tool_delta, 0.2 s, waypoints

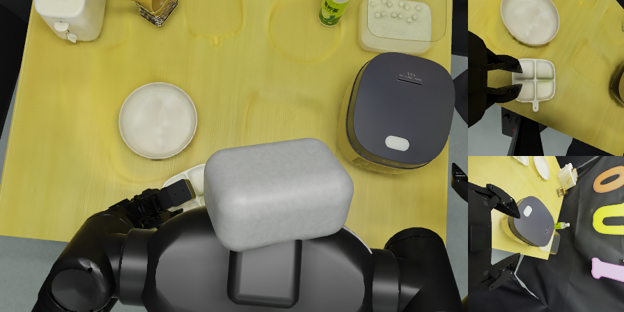R 502 986 159, -24 60 76, 95 0 30, 92. L -143 1192 69, 30 94 15, 41 2 -91, 29. Camera 1268, 0 99 16, 100 0 0

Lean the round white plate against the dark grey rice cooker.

L493460495509507514506
